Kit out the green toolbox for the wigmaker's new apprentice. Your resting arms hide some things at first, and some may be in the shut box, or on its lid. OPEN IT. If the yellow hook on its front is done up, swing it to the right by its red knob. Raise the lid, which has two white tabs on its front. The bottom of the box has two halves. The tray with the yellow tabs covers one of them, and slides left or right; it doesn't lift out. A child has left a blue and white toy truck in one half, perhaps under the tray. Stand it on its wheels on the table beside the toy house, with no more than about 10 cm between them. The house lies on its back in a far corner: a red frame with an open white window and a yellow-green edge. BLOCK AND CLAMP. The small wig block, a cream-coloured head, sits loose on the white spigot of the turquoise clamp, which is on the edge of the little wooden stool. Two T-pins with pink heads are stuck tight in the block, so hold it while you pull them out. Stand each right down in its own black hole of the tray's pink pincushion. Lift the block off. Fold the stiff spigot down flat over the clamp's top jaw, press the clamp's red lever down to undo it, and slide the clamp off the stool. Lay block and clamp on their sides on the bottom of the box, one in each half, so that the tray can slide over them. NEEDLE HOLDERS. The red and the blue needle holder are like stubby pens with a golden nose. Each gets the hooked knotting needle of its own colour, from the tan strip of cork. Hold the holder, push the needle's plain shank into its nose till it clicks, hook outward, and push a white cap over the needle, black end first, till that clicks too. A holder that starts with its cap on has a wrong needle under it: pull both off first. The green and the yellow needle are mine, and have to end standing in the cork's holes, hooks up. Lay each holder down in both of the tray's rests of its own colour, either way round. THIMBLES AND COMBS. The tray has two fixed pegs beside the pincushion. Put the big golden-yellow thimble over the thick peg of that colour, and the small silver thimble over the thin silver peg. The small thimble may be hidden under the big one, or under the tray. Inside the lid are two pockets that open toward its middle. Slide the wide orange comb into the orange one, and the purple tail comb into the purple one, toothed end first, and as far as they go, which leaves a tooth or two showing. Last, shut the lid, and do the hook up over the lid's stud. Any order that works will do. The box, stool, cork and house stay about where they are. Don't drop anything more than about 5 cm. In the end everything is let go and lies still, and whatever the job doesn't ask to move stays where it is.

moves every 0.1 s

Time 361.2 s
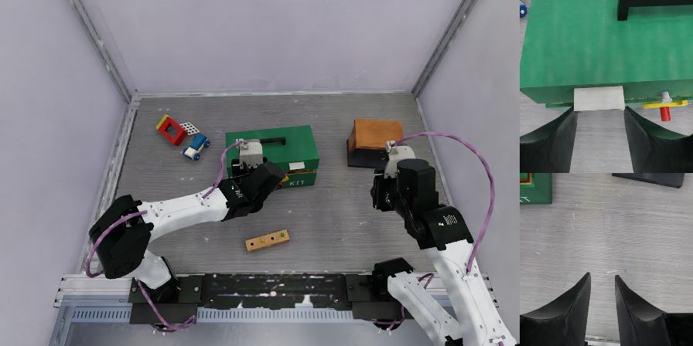C560 R574687343493565575600500510023 L489703363492550586600498510044

L499526498498497500500
L500517500499497500500
L499509502500497500514
L499507502500497500513
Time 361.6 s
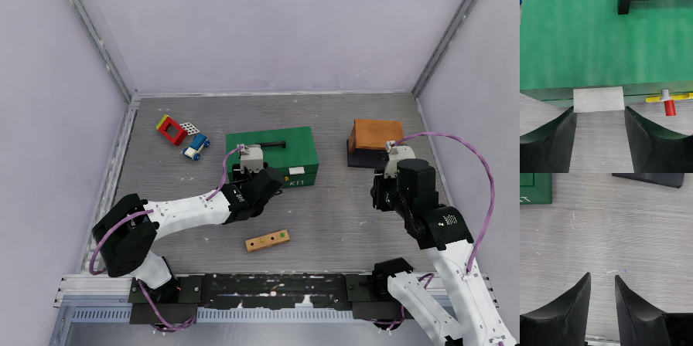C560 R574687343493565575600500510023 L490707363493550586599497510050

L499508502500497500511
L496510500499497502500
L495509500498497503500
L494506499499498503500
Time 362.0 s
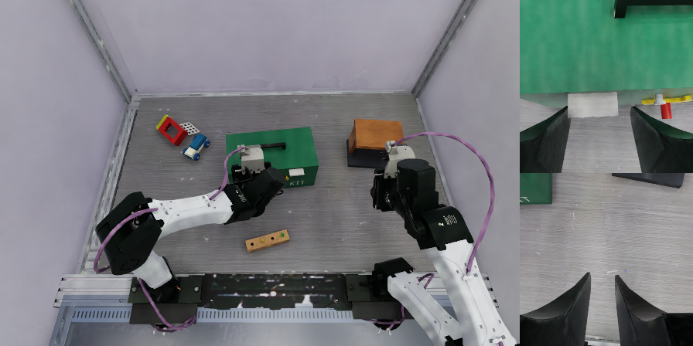C560 R574687343493565575600500510023 L491709363493551586599496511056

L494502499499498503500
L494500500500498503500
L495499500500499503500
L496498501
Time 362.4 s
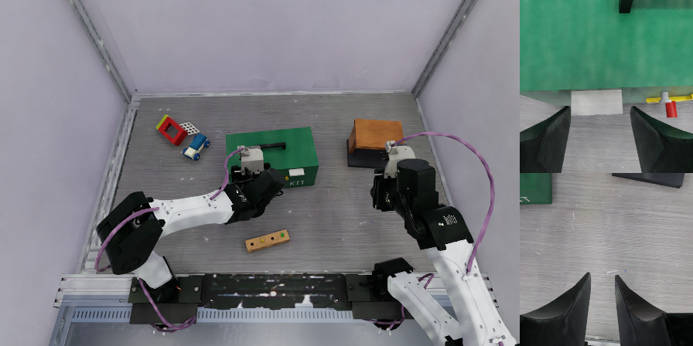C560 R574687343493565575600500510023 L490709362491552585599497512056

L498498501
L499498501
L500498501
L500498501
